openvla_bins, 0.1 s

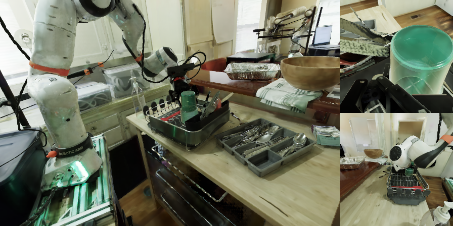R 89 -41 784, 29 79 -54, -96 24 -16, 73. Camera 496, -11 -89 -43

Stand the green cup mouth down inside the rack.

128 128 128 128 128 128 98
